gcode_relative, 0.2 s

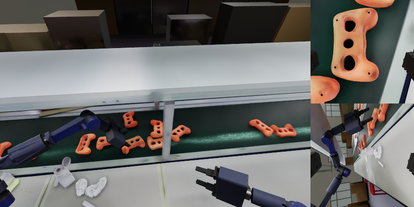R 294 -173 221, 45 87 -21, -11 -17 -98, 82. L 553 160 99, 20 -46 -87, -91 -41 0, 82. Base. Camera 45 -3 794, 76 0 -65, 0 -100 0

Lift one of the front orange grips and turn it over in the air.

T2 G91 G1 X13.9 Y4.6 Z-15.5 A0.1 B-0.2 C0.0 S81.6
